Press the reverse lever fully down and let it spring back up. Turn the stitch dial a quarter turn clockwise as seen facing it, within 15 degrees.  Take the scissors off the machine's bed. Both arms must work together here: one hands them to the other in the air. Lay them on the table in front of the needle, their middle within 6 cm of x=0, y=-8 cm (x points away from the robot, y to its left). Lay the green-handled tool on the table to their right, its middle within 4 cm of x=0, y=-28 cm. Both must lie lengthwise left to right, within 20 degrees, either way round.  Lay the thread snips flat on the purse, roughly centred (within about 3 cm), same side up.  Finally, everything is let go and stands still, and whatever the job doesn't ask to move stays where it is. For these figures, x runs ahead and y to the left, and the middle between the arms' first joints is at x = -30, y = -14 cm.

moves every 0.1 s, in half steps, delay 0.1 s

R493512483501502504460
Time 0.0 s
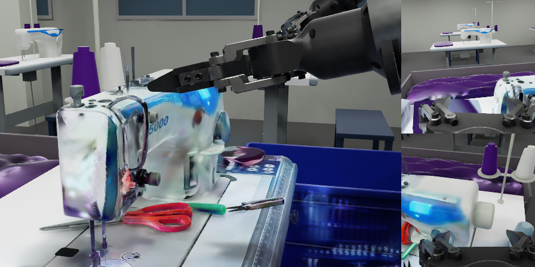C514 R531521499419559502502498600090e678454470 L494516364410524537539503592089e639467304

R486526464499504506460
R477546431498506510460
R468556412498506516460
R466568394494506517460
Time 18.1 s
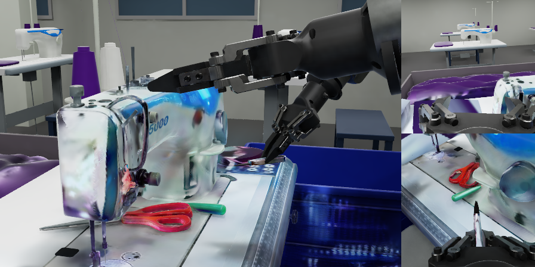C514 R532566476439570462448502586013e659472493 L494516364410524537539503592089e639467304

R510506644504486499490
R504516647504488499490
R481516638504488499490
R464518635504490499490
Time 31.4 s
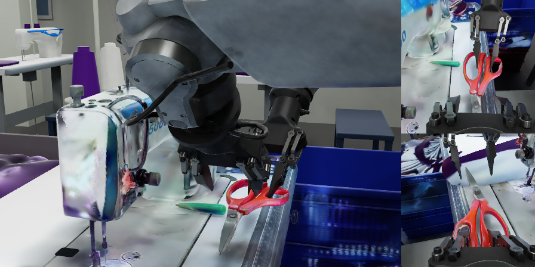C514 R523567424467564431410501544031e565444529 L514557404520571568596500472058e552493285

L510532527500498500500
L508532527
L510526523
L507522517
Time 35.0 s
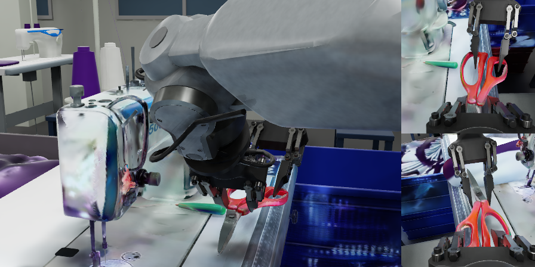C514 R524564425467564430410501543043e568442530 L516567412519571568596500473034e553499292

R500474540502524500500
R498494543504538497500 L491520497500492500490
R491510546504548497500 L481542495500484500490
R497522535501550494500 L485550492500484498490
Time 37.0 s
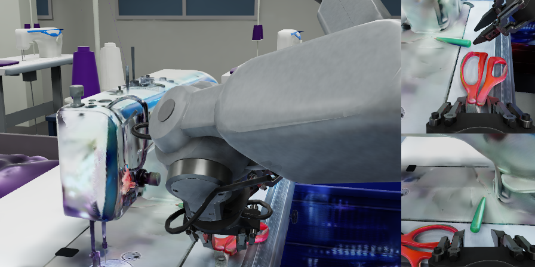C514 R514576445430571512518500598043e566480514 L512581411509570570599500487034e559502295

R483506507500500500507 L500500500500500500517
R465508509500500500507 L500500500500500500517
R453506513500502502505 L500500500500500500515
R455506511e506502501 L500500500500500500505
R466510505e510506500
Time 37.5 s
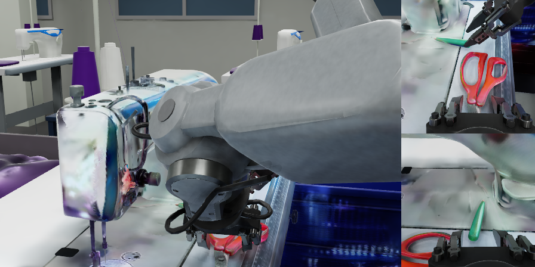C514 R507578446430571512518501598050e565480514 L512581411509570571599500487049e559502295

R479516507
R483518507
R482516503
R488508500
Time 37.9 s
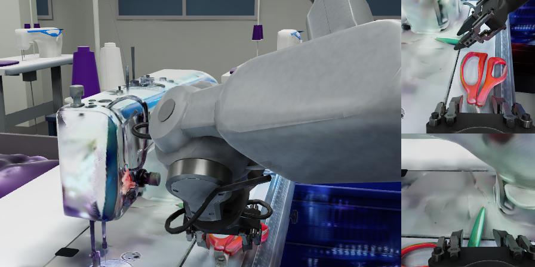C514 R504581448430571513519501598050e566480514 L512581411509570571599500487049e559502295

R493502497
R497500496
R497500496
hold
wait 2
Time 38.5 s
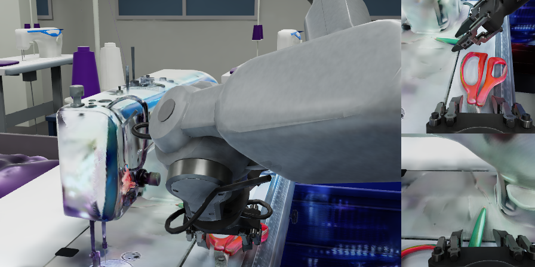C514 R503582448430571513518501598050e565481513 L512581411509570571599500487049e559502295

hold
hold
R500500500500500500460 L500486488
R500500500500500500460 L501470478
R500500500500500500461 L498454460498496500500
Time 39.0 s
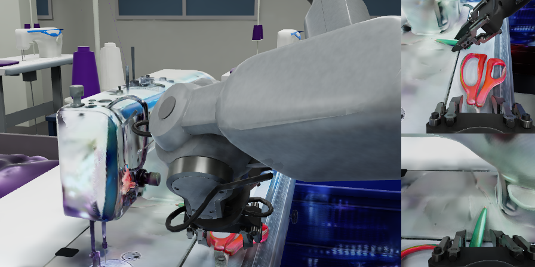C514 R503582447430571513518501598029e565481513 L512579410509570571599500487049e560501293

R500500500500500500480 L499444452500494500500
R500500500500500500485 L498436434502486502500
R500500500500500500485 L494432418502478502500
R500500500500500500485 L497430411502476500500
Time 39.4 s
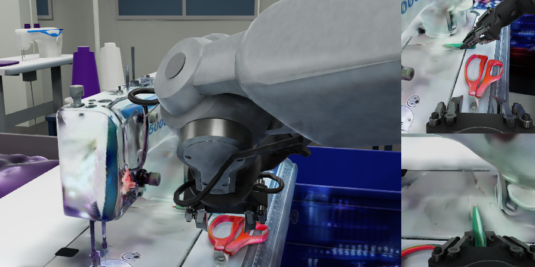C514 R503582447430571513518501598016e565481513 L511568399503569572600500495049e565492283

L495428412504476501500
L496436418502480502500
Re512504502 L499442425502482500500
Re512504502 L498456448502486502500
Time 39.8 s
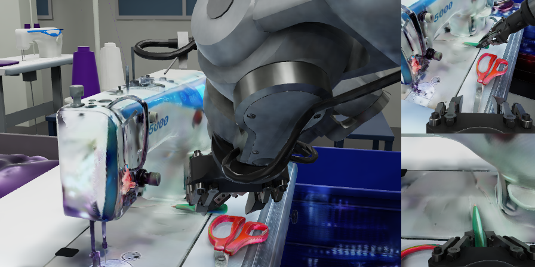C514 R502581447430571512518501598016e566481513 L509553380489567574599500514049e575473269

R503500504 L500472462500492502500
L503484481
L499494494
hold
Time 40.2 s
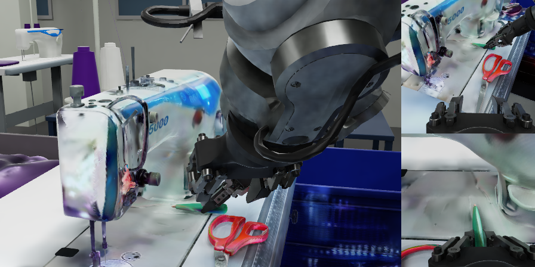C514 R503582448430571513518500598016e567481514 L509549375486567573598500518049e579466265

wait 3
R512486498500494500490
R522470497500488500490
R527466504500476500490
R524466509500466500490
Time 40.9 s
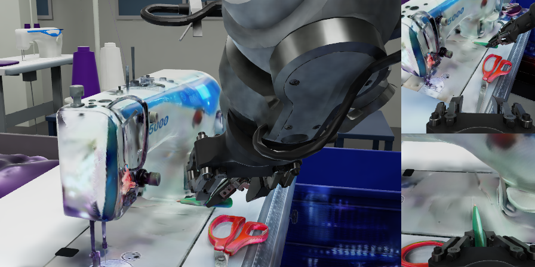C514 R505578446429570507511501599016e569477517 L509549375486567573598501518049e579466265

R526468524502458500490
R526466526502452500490
R525476535504452499490
R522486537504452501490
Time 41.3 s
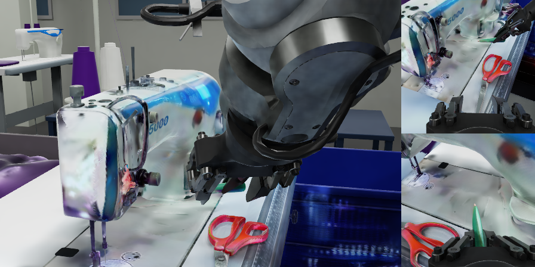C514 R512571445433571478472502596016e579460529 L509549375486567573598501518049e579466265

R520498535504450501490
R518508540504452501490
R512510539504458501490
R509514533504460501490
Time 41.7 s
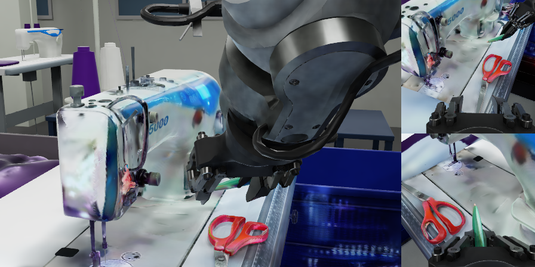C514 R517571448445570455439502579016e588448533 L509549375486567573598501518049e579466265

R508514525502462502490
R506514525502464502490
R508516523502464502490
R505516519502464502490
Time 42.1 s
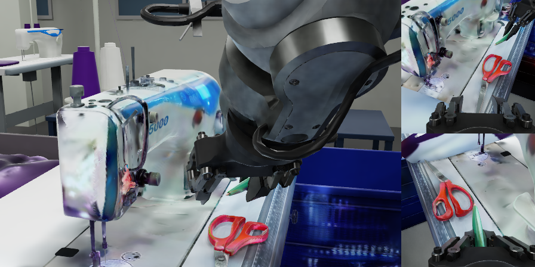C514 R521574451459570441419501558016e588445534 L509549375486567573598501518049e579466265

R502518514502470502490
R500518510502476502490
R501520506502484500490
R498520502500488500490
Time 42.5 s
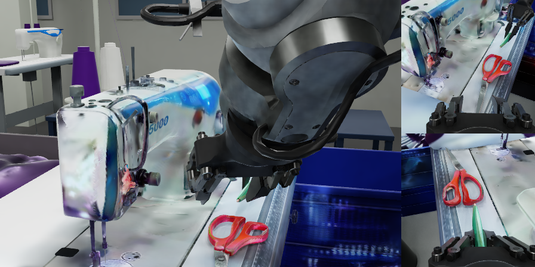C514 R522577453469571436410501544016e584445534 L509549375486567573598501518049e579466265

R500522500500488500490
R502528502500490500490
R502518500500494500490
R502510500
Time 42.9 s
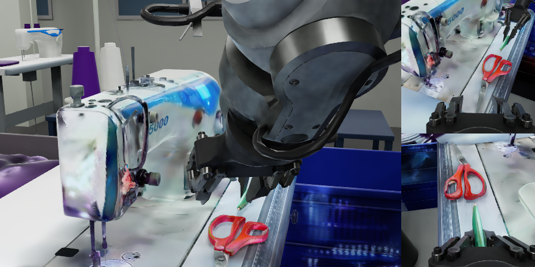C514 R522581453474570434407500537016e580447532 L509549375486567573598501518049e579466265

hold
hold
hold
R502502500500500500523
R502502500500500500523
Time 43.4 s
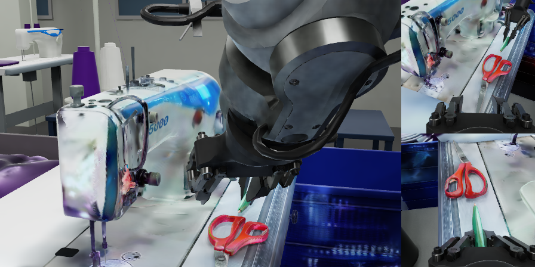C514 R522581453474570434407500537017e579448532 L509549375486567573598501518049e579466265

R500500500500500500519
R500500500500500500505
hold
hold
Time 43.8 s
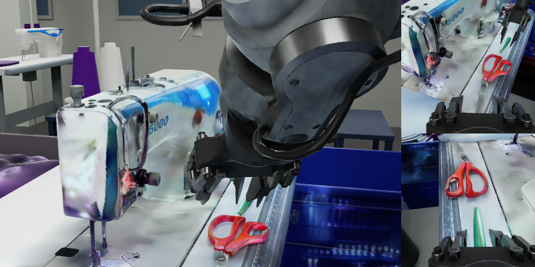C514 R522581453474571434407501537037e580447532 L509549375486567573598501518049e579466265

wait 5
R506482513500504500500
R514466526500510500500
R526450540496516503500
R535440545494518503500
R547430556491522505500
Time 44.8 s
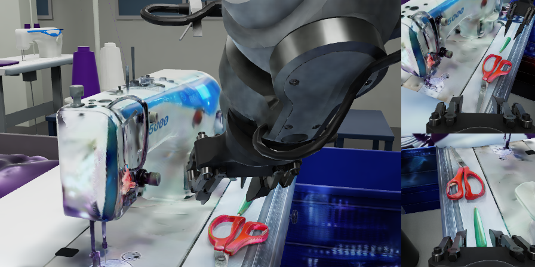C514 R525574458469569435410500543037e590443534 L509549375486567573598501518049e579466265

R551418559487524508500
R548438551489520506500
R532456540493516505500
R515478520496508503500
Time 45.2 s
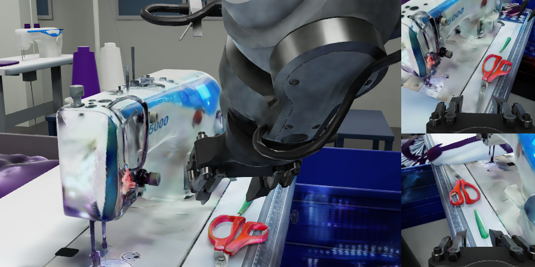C514 R535560468457562434417500555037e611435534 L509549375486567573598501518049e579466265

R505492507
hold
hold
hold
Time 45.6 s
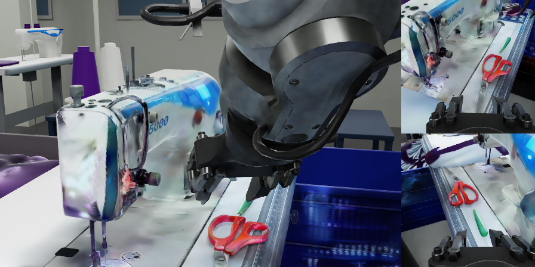C514 R536560469456561435417500556037e615433534 L509549375486567573598501518049e579466265

hold
hold
hold
hold
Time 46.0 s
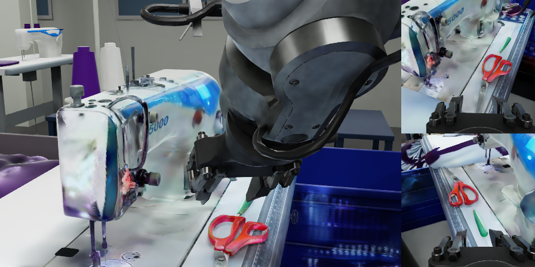C514 R536559469456561435417500556037e615433533 L509549375486567573598501518049e579466265

hold
hold
hold
hold
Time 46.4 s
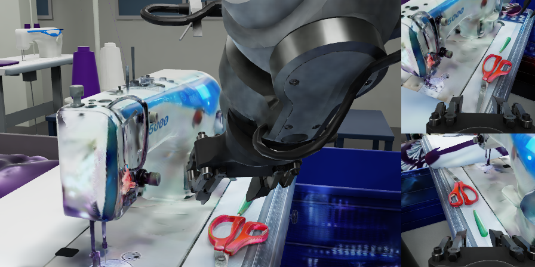C514 R536559469456561435417500556037e615433533 L509549375486567573598501518049e579466265

hold
hold
hold
hold
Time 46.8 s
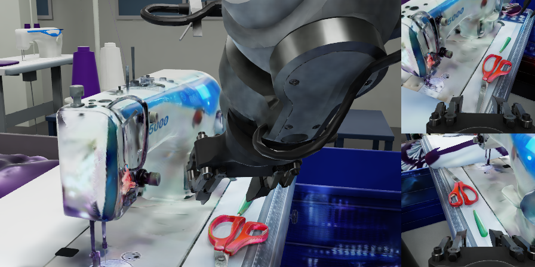C514 R536559469456561435417500556037e615433533 L509549375486567573598501518049e579466265

done
